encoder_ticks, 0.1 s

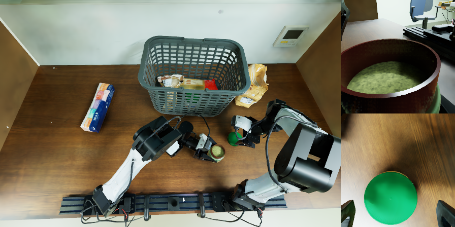R joints -26 98 57 -52 -23 -98, 273 -311 53, 13 38 -91, 95 -30 2, 86. L joints -49 144 61 71 70 12, 188 -199 35, -47 -88 -6, -88 47 4, 63. Camera -18 27 802, 48 -2 -88, -2 -100 2
1756,3159,2692,1452,1782,937,86,1494,3689,2745,2857,2846,2180,63

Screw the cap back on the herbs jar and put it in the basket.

1755,3184,2663,1492,1778,954,86,1516,3675,2730,2851,2876,2202,45
